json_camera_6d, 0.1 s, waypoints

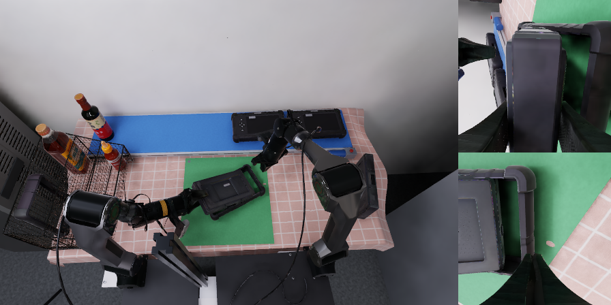R 125 55 976, -21 61 76, 86 -26 44, 0. L -92 155 926, 83 -18 52, -31 64 71, 35. Camera 965, -2 -51 -86
{"right": {"position": [0.125, 0.055, 0.976], "rotation": [-0.468, -0.749, 0.468, 0.858, -0.259, 0.443], "gripper": 0.000}, "left": {"position": [-0.092, 0.155, 0.926], "rotation": [0.463, 0.749, -0.475, -0.307, 0.638, 0.707], "gripper": 0.035}}

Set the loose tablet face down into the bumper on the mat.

{"right": {"position": [0.125, 0.055, 0.975], "rotation": [-0.468, -0.752, 0.464, 0.857, -0.260, 0.445], "gripper": 0.001}, "left": {"position": [-0.093, 0.163, 0.933], "rotation": [0.464, 0.756, -0.462, -0.313, 0.628, 0.713], "gripper": 0.074}}
